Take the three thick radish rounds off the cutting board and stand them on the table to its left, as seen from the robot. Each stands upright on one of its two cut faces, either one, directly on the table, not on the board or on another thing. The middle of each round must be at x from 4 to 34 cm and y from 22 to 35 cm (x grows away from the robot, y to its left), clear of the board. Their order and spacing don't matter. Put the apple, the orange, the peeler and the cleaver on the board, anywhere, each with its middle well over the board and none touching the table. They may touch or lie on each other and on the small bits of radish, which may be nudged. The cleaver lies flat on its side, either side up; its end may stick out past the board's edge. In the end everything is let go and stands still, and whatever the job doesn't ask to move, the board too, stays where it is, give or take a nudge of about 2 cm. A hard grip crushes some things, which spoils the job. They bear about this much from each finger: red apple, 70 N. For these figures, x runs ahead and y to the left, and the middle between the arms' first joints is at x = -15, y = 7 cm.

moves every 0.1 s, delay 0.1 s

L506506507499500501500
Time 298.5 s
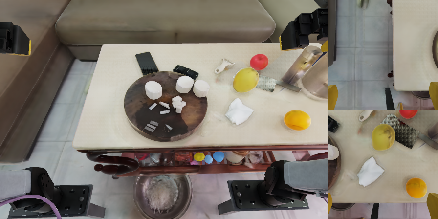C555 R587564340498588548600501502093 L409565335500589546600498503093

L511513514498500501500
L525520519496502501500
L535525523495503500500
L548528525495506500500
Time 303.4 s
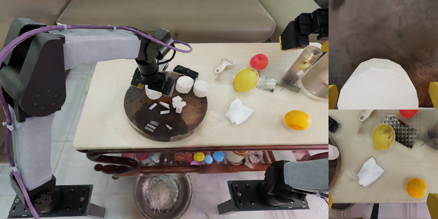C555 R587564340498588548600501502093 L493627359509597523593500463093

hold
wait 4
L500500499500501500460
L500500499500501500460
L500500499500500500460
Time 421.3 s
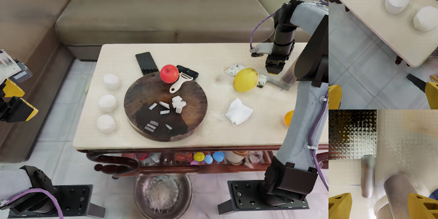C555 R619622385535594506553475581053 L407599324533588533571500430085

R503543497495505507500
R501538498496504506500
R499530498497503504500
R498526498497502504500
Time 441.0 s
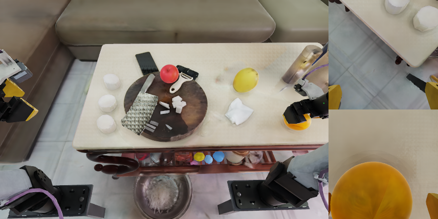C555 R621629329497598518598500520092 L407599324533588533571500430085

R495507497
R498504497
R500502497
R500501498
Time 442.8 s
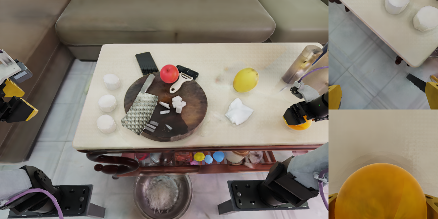C555 R619630328496599516598501520069 L407599324533588533571500430085

R483450497497504501490
R474442508501505498490
R465441514502506497490
R450450519502506498490
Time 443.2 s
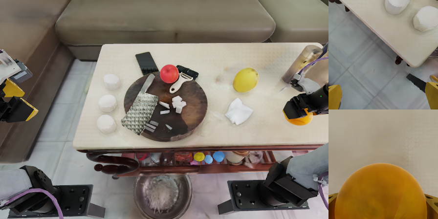C555 R614621330496599513598501519069 L407599324533588533571500430085

R441458521501507499490
R436466522500507500490
R436470524501508499490
R436472526503509499490
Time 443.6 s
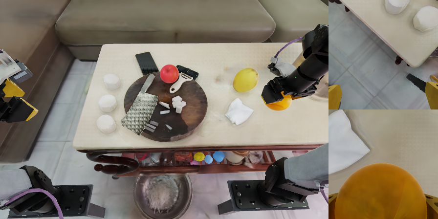C555 R593613339496599513598501521069 L407599324533588533571500430085

R436475528504509499490
R435481529504509500490
R434485529504508500490
R433489526503508500490
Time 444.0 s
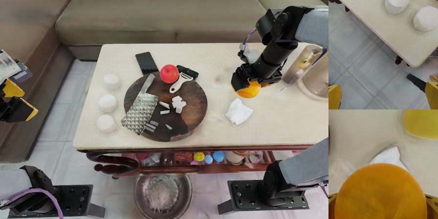C555 R568608347496599515598501522069 L407599324533588533571500430085

R433490525503507499490
R433491530505506501490
R434492534507506502490
R445502528507505502490
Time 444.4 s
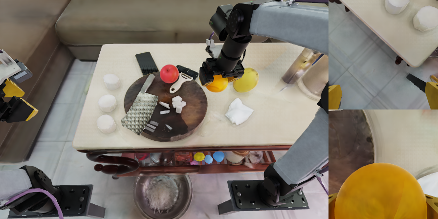C555 R543609355495599515598501522069 L407599324533588533571500430085

R455511522505504501490
R470519517505503501490
R477521518506503502490
R488513516506502502490
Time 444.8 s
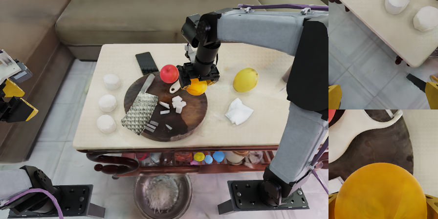C555 R529617357496599513598501521069 L407599324533588533571500430085

R497508509504501501490
R500502507503501500490
R501498507504501500490
R500496508504501501490
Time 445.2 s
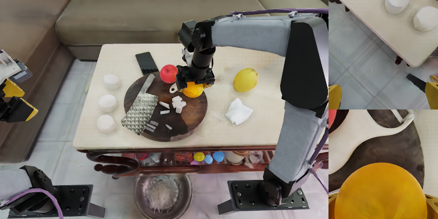C555 R528621358495599514598502521069 L407599324533588533571500430085

R500496508504500501490
R500496508504500501490
R500496508504500501490
R500496507504500501490
R499496506504500500490
R499496506503500500490
R499496505
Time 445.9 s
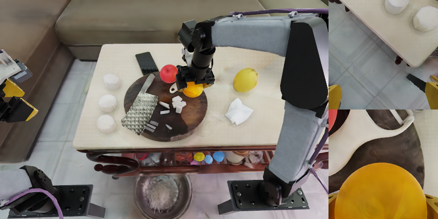C555 R528621358495599514598502521069 L407599324533588533571500430085

R500496504
R500497503
R500497500
R501498497
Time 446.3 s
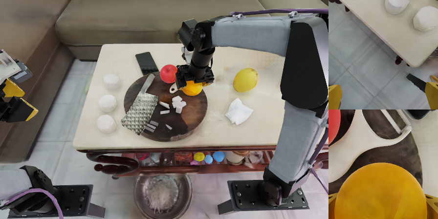C555 R527621360495598518598501521069 L407599324533588533571500430085

R501498497
R501498497
R501498497
R501498497
R501498497
R500498497
R500498498
R500498498
R500498499
R499498500
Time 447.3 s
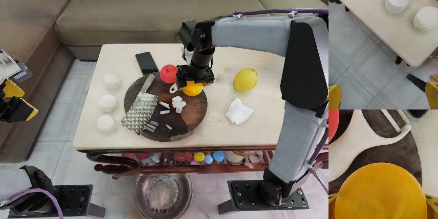C555 R528621360496598517598501521069 L407599324533588533571500430085

R499497500
R499498501
R498497501
R498498501
R499498501
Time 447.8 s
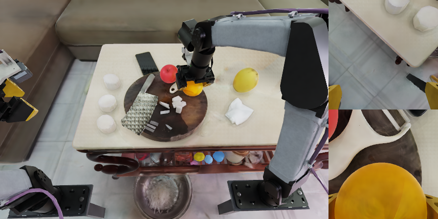C555 R528621360496599517598501521069 L407599324533588533571500430085

hold
hold
R499499500500500501525
R499499500500500501525
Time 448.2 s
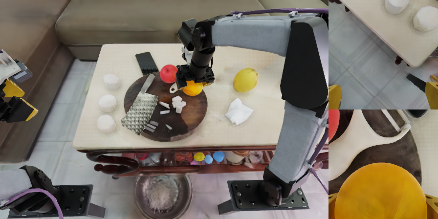C555 R528621360496598517598501521070 L407599324533588533571500430085

R502488496499500500522
R505478490497500498500
R508467487497500498500
R509462484496500498500
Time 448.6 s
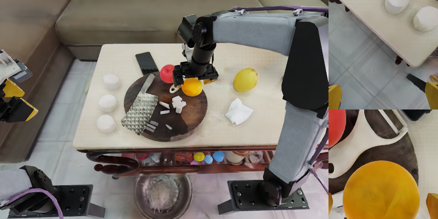C555 R527616360495598518598501521092 L407599324533588533571500430085

R513462478496500498500
R516464472495500497500
R519466468494500497500
R518465469495500497500
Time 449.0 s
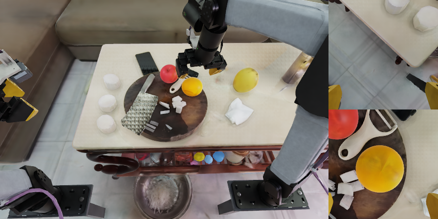C555 R530601356494598519598502521092 L407599324533588533571500430085

R513473478497500498500
R508483486498500499500
R505496492497500498500
R503504494496500498500
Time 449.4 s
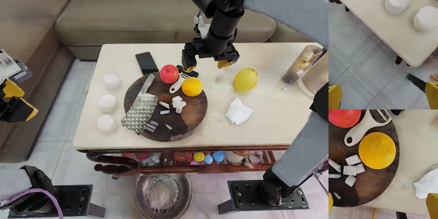C555 R532590351493598521598502521092 L407599324533588533571500430085

R503507496496500498500
R502507497497500498500
R502507497497500498500
R502507498497500498500
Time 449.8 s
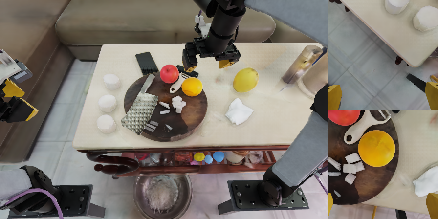C555 R533590351494598520598502521092 L407599324533588533571500430085

R502507498497500499500
R501506498
R500506499
R500506499
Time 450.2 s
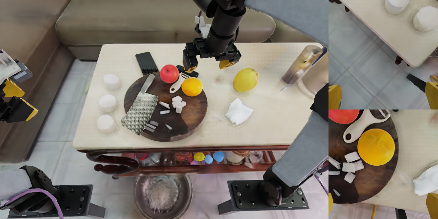C555 R533590350494598519598502521092 L407599324533588533571500430085

R500506500
R500506500
R500506500
R500506500
R501505500
R501504500
R501503500
hold
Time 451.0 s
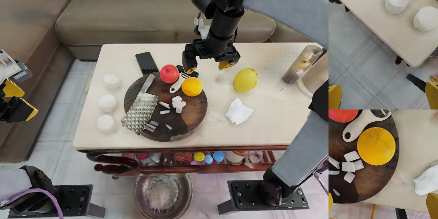C555 R533591350495598518598502521092 L407599324533588533571500430085

hold
hold
hold
hold
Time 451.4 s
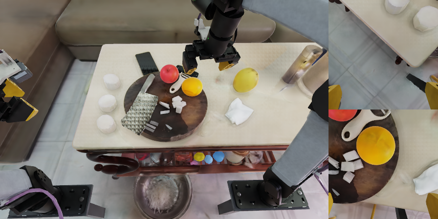C555 R533592350495598517598501520092 L407599324533588533571500430085

hold
hold
hold
hold
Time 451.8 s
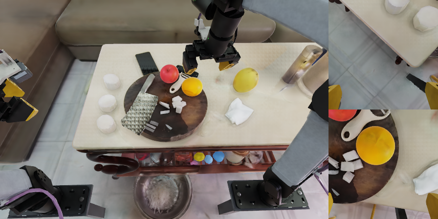C555 R533592350495598517598501521092 L407599324533588533571500430085

hold
hold
hold
hold
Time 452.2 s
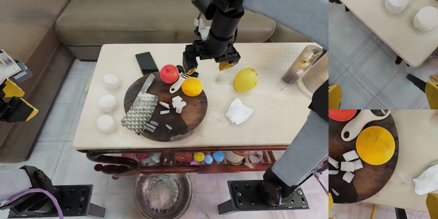C555 R533592350495598517598501521092 L407599324533588533571500430085

hold
hold
hold
hold
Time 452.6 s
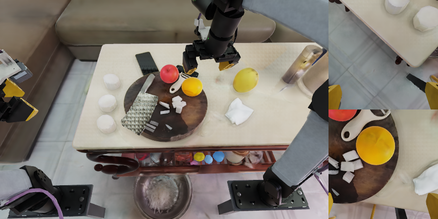C555 R533592350495598517598501521092 L407599324533588533571500430085

done
